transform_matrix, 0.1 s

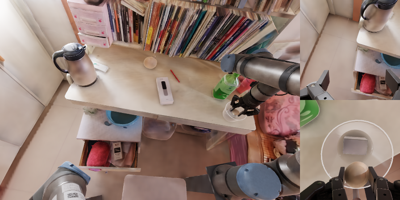R 314 -537 89, -1 2 -100, -76 -65 0, 39. L 376 447 416, 47 -2 -88, 1 -100 2, 88. Camera 57 42 770, 49 -15 -86, -17 -98 7
right matrix: 0.646 -0.763 -0.009 0.314 -0.763 -0.646 0.016 -0.537 -0.018 -0.003 -1.000 0.089; gripper: 0.039
left matrix: 0.881 0.009 0.473 0.376 0.018 -1.000 -0.015 0.447 0.473 0.022 -0.881 0.416; gripper: 0.088

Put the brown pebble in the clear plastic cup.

right matrix: 0.646 -0.763 -0.020 0.314 -0.763 -0.646 0.025 -0.537 -0.032 -0.001 -0.999 0.060; gripper: 0.000
